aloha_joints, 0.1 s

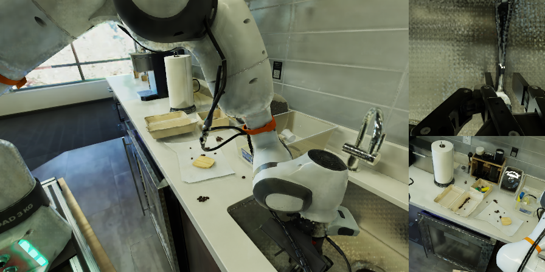R joints -26 62 -10 -100 28 160 -47, 467 -374 24, 0 1 -100, 19 98 1, 30. Camera 82 -448 593, 61 65 -46, 71 -70 -6
[-0.459, 1.086, -0.183, -1.738, 0.483, 2.787, -0.814, 0.35]

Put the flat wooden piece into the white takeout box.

[-0.456, 1.082, -0.185, -1.747, 0.479, 2.789, -0.812, 0.35]
